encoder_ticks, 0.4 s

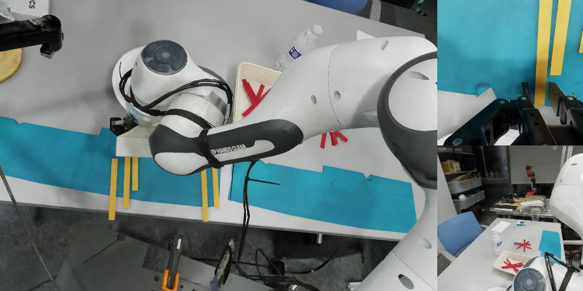R joints -18 54 42 -124 -76 146 62, 419 267 22, 0 -1 -100, -36 93 -1, 27. Camera 53 246 865, 45 -17 -88, 27 -91 31
1846,2661,2523,633,1182,3705,2751,27

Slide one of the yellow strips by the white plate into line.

1845,2679,2521,639,1169,3709,2757,26
